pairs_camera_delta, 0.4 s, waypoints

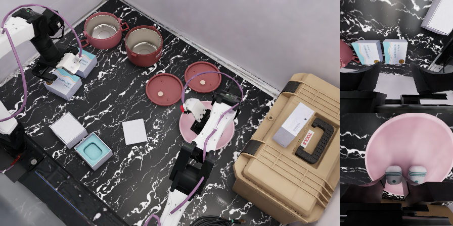R 139 82 1207, -34 32 89, 46 -76 45, 46. L -398 -149 1206, 24 57 79, -47 78 -42, 91. Camera 1131, 3 -45 -89

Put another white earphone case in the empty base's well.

R: position x=+1 y=-6 z=-6 rotation rx=+0.6 ry=+0.4 rz=-0.2 grip=-6 | L: position x=+0 y=+0 z=+0 rotation rx=-0.1 ry=+0.0 rz=+0.0 grip=+1
